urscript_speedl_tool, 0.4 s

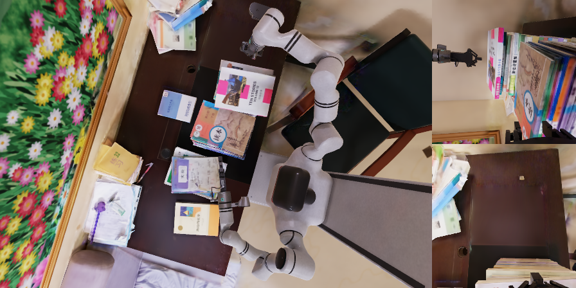R 140 987 433, -4 98 17, 96 8 -25, 0. L 24 1083 -7, -10 14 99, 3 99 -14, 39. Camera 1369, 0 100 6, 100 0 0

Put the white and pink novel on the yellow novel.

speedl(in_tool([-0.001, 0.000, 0.000, 0.00, 0.00, 0.00]), a=5) # right
rq_move(255) # right
speedl(in_tool([0.107, -0.105, 0.209, 0.18, 0.46, 0.06]), a=5) # left
rq_move(98) # left
